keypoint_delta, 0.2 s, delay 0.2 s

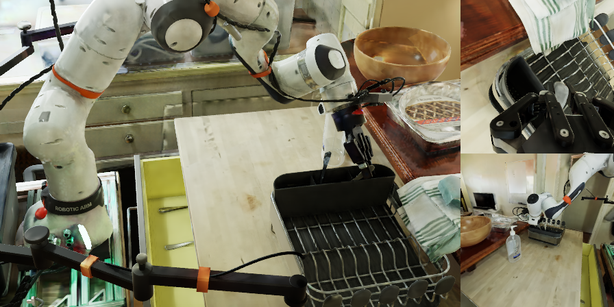R 332 831 1095, 33 73 -60, -49 -41 -77, 19. Camera 1007, 0 58 82, 100 0 0

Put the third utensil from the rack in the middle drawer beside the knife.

R497499499491492486509508514
